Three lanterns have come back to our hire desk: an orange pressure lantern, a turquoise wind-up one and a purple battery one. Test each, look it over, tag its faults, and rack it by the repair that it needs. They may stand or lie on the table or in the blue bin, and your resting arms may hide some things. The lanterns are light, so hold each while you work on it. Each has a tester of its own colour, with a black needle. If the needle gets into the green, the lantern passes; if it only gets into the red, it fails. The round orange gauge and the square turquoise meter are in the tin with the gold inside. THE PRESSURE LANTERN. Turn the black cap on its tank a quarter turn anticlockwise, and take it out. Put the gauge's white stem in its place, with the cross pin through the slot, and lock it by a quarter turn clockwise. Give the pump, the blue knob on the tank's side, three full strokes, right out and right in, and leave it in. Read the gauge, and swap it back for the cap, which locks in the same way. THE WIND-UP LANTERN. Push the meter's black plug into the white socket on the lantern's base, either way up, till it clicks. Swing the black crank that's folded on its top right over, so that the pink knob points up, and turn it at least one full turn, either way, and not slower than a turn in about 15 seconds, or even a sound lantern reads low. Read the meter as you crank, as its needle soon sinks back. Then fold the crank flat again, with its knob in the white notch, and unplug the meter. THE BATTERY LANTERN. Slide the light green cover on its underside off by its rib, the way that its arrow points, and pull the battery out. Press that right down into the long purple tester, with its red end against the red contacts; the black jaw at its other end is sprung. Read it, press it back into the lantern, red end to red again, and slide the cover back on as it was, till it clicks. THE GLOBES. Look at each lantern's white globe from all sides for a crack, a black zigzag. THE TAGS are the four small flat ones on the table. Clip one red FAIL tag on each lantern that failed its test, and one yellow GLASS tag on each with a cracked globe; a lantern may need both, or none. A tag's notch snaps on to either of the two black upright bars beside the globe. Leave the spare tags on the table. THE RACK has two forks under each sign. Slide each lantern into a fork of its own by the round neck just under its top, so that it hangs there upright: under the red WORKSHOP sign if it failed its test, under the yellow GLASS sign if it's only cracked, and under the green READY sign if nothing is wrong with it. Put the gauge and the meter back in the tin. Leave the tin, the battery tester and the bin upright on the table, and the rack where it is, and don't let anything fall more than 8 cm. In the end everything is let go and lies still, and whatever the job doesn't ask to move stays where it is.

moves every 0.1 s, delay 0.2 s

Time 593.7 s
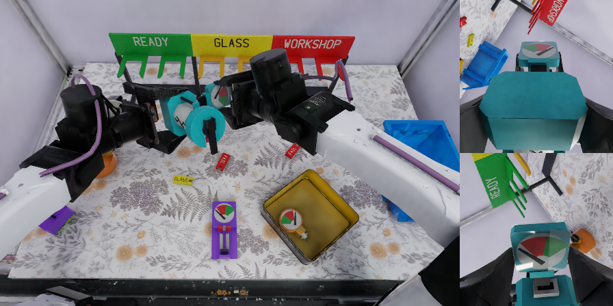C560 R498617356461556573515582445056 L481613343565533568491414550082

R503505502 L495499504501497500490
R503505502 L496499504501497500490
R503505502 L496499503
R503505502 L496499503
R503504502 L496500503
R503504502 L497499503
R503504502 L497499502
R502504501 L498500501
